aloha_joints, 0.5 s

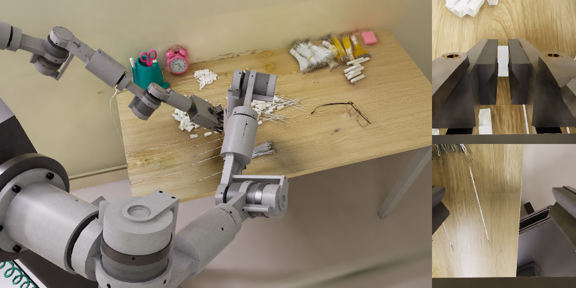R joints 151 -88 -111 -48 27 102 62, 502 -154 105, 0 -1 -100, -47 -88 1, 74. L joints 35 99 2 -32 -16 29 -79, 638 -14 29, 61 -32 -72, -45 -89 1, 7. Camera -33 -652 1188, 40 43 -81, 73 -68 0
[0.610, 1.722, 0.027, -0.563, -0.285, 0.515, -1.373, 0.10, 2.643, -1.541, -1.929, -0.838, 0.468, 1.786, 1.089, 1.00]

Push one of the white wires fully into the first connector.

[0.602, 1.639, -0.014, -0.769, -0.242, 0.652, -1.385, 0.00, 2.643, -1.541, -1.929, -0.838, 0.468, 1.786, 1.088, 1.00]
